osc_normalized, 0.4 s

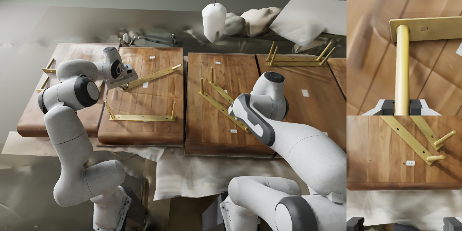R 336 -318 305, 0 2 -100, 0 -100 -2, 78. L 659 359 108, -9 -13 -99, 45 -89 8, 14. Camera -182 4 1112, 54 3 -84, 5 -100 0

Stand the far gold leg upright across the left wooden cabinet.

[0.000, 0.000, 0.000, 0.000, 0.000, 0.000, -0.99, 0.164, 0.094, 0.077, -0.055, 0.074, 0.022, 1.00]
